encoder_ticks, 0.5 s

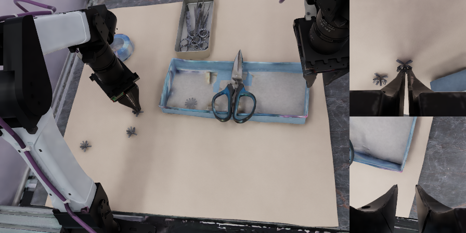R joints 35 111 98 -58 3 21, 334 -57 128, 27 15 -95, 27 -96 -7, 28. L joints 11 106 68 -50 0 -40, 296 338 24, -1 0 -100, 77 -64 0, 2. Camera -82 -29 703, 45 32 -84, 24 -94 -23
2452,3316,3164,1390,2083,2285,28,2172,3260,2819,1482,2047,1597,2

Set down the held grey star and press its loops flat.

2452,3316,3164,1390,2084,2286,28,2172,3208,2814,1486,2047,1597,2
